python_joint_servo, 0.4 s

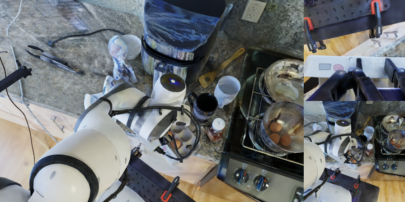R joints 2 -34 2 -170 5 126 15, 257 32 110, -17 5 -98, 26 96 0, 41. Camera 9 -141 1040, 35 25 -90, 59 -81 0
arm.servo_j([0.041, -0.587, 0.034, -2.969, 0.088, 2.205, 0.267])
arm.gripper.move(0.041)

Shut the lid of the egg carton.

arm.servo_j([0.020, -0.551, 0.046, -2.941, 0.062, 2.297, 0.282])
